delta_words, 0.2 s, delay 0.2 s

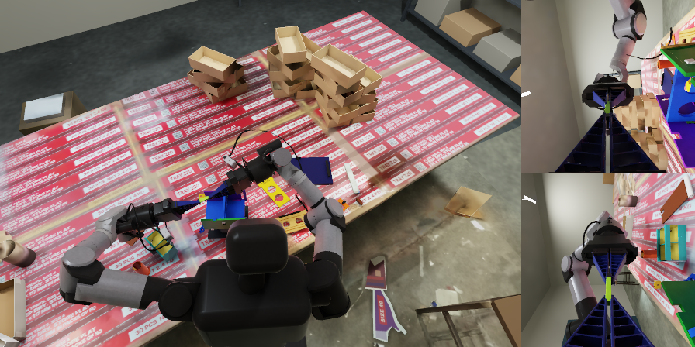R -201 940 526, -91 12 -40, 8 99 11, 6. L -248 947 504, 98 -11 16, 9 99 14, 6. Camera 1220, -2 83 55, 100 3 0

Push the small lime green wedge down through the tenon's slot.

R right 1 tipaway 0 open 19 L left 1 away 1 tipaway 0 close 6
